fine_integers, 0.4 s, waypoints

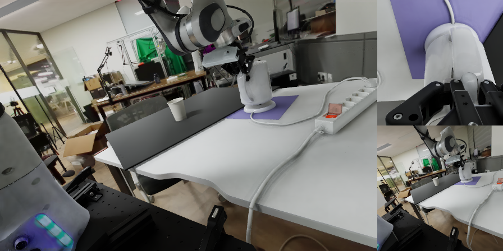R 715 -130 163, 44 -6 -89, 15 99 1, 18. Camera 1 -415 307, 70 63 -34, 56 -78 -29
71500,-12971,16304,2036,26698,-309,1836

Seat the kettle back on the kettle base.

71603,-13407,16469,2013,26681,-324,25
